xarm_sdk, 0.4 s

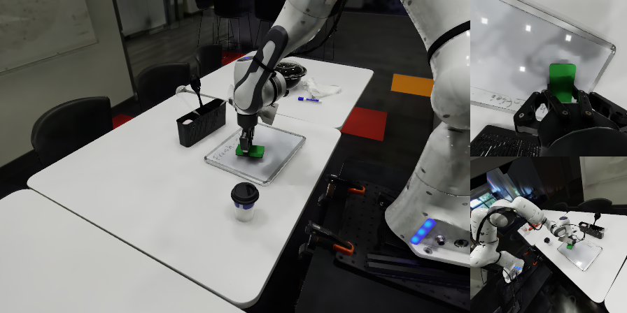R 538 -253 40, -3 2 -100, -19 98 3, 53. Camera 182 573 663, 36 -73 -59, -90 -44 -1
arm.set_servo_cartesian([538.2, -252.9, 40.2, 178.5, -1.5, -169.0])
arm.set_gripper_position(514)

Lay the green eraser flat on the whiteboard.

arm.set_servo_cartesian([552.1, -262.8, 26.3, 179.8, 0.0, -168.3])
arm.set_gripper_position(847)
